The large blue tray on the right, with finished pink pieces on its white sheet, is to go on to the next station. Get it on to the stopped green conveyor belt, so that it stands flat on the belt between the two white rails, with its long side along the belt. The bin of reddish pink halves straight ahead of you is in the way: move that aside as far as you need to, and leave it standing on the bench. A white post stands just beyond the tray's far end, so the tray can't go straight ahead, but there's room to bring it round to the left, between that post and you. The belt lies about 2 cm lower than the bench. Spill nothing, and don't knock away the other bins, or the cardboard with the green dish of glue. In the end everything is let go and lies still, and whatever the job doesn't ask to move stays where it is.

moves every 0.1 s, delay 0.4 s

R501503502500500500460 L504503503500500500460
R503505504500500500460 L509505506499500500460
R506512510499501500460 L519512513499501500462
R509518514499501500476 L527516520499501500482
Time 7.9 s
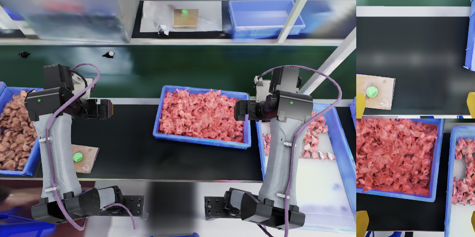C562 R562651337499589546600500501094 L425651339501588547600500500093

R509518515499501500485 L523516520499500501491
R511519517499502500500 L523516523499498501500
R512520520 L523516525500497501500
R514524522500502500500 L528519526499498501500
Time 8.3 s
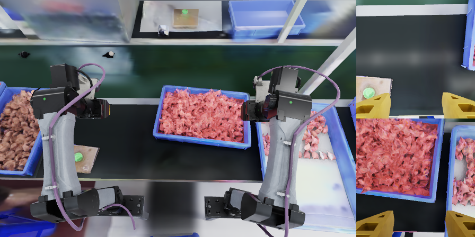C562 R563653339499589545600501501039 L429653341502589545600499497041

R512519518 L521515521
R512519519500502499500 L520515522500498501500
R512521519500502499500 L522516522500498501500
R514527520499503499500 L528521525499499501500
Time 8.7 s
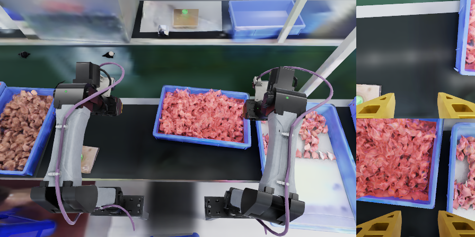C562 R566661344499591542600501499031 L440660348504591541600499493037

R512523517499503500500 L523518520
R513522517499503499500 L522518520499499501500
R514523518499504499500 L522518521499499501500
R515529518498505499500 L528522524498500501500
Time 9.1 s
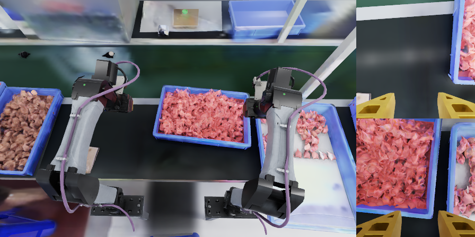C562 R568668349499591541600502497031 L447666354504592538600499491037

R513525514498505499500 L523516521
R513525513498505499500 L523513522501499501500
R514525515499505499500 L524510524503499500500
R516531516498506499500 L529514528502500500500
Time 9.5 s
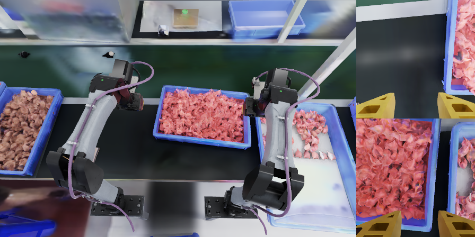C562 R570675354500592539600502496031 L455675359504595532599500490037

R514527512498505499500 L524512523
R512523510499505499500 L521512521502500500500
R511518509500504499500 L518509519
R510518509500504499500 L519508520503500500500
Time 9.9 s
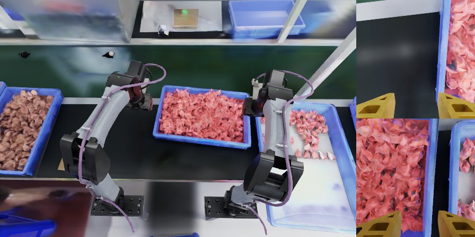C562 R572682358500593537600502494031 L461682363503596529599500488037

R510519507499504499500 L518508518
R509517505498504499500 L516506516
R508514503498504499500 L512503514
R508512502499503500500 L511501513503499500500
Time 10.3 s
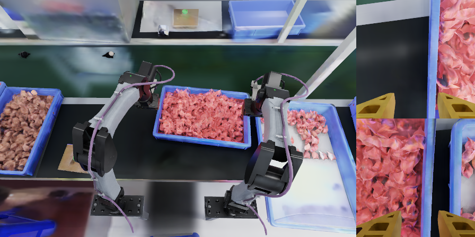C562 R575689361501593536600502492031 L468689368504596527599500487037

R507511501499503500500 L510500512
R506511500498503500500 L509501511
R505512501498503500500 L509501510
R505512500498503500500 L509501511502499501500
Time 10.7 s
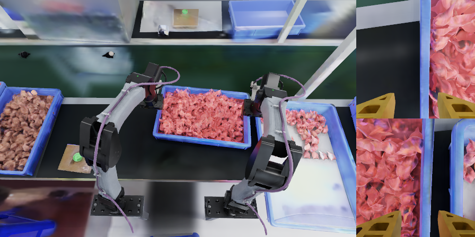C562 R576692363502593536600502491031 L471693371504596526599500486037

R504511500498503500500 L508500510
R504509499498502500500 L507498509
R504507498 L505496506
R504507498498502500500 L504495506
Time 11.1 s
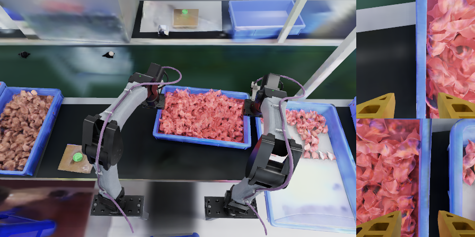C562 R576694364502593536599502490031 L472695372504596527599499487037

R504507498 L504495506
R504507498 L504495506
R503506497 L503497504
R502504498
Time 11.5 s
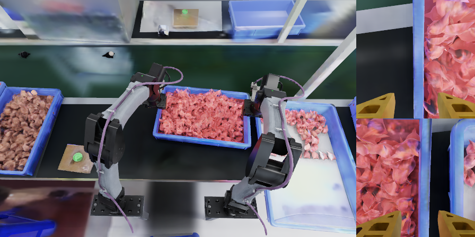C562 R577695364502593536599502490031 L473696373504596526599500487037

R501501499
hold
hold
hold
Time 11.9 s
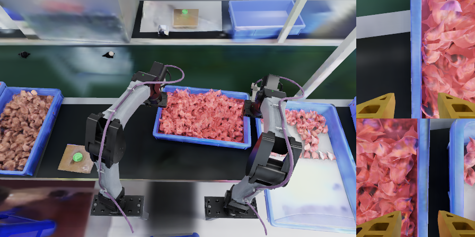C562 R577696364502594535599502489031 L474694374504596528599500487037

hold
R501508499 L500507499
R503515499 L500515499
R503522499499500500500 L500523499
R502522501 L499529497
R501518503 L499528497
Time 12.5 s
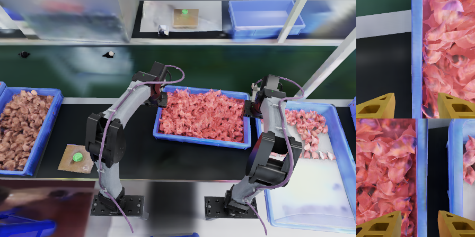C562 R577697364503594534599501488031 L474695374503596528599501487037

R501513504 L500524498
R501510504 L500520498
R501508504501499499500 L499518497
R501508503 L499517497
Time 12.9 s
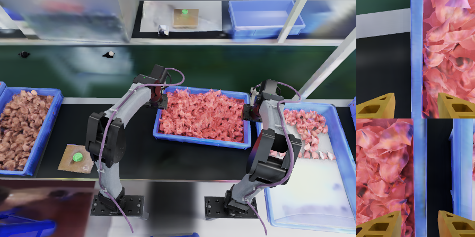C562 R578704362502595532599502487031 L474699375503596529599501487037

R501508502 L499518496
R500509501 L499519496
R500508501 L498518495
R500505501 L498515495
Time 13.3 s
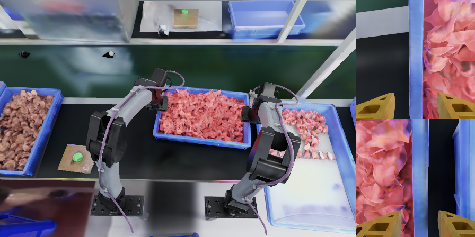C562 R578708363503595532599502487031 L474703375504595530599500487037

R500502501 L498512495
L498510495
L498510494
L498509494
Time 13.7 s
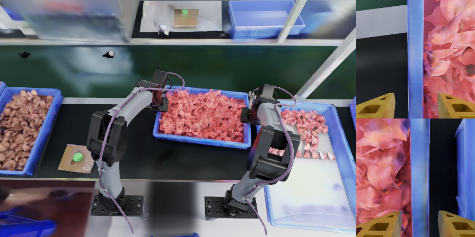C562 R578710363503595532599501487030 L475706375504595530599500487037

L499505496
hold
hold
hold
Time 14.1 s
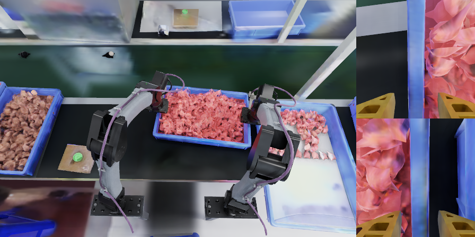C562 R578710363503594533599501487030 L474708374503596529599501487037

hold
R500499501500499500470 L500500499500501500463
R500499501500499500470 L500500499500501500463
R499499501500500500486 L500500499500501500486
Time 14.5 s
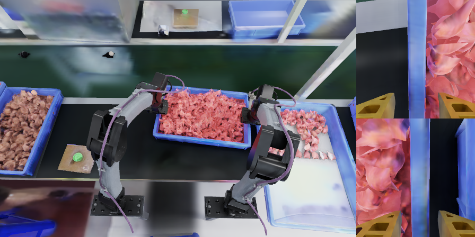C562 R578711363503595532599501487030 L474708374503596528599501487037

R499499501500500500485 L499500500500500501486
R499499501500500500485 L499499500500500501485
hold
hold
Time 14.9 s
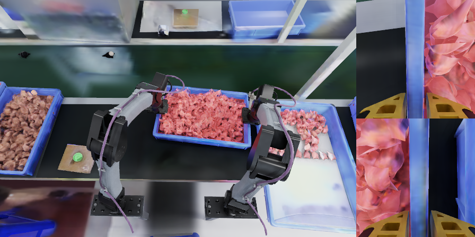C562 R578711363503595532599501487016 L474708374504596528599500487015

R500489500 L499490500
R500479500 L499480500
R500469500 L499470500
R500459502 L499460501
R500458501 L499459500
R501459503503500499490 L499459501
R502463507506500499490 L499462505505500499490
R503464510508500498490 L501463507506500499490
R503464512509500498490 L501463509507499498490
R502464513509500498490 L501463509507499498490
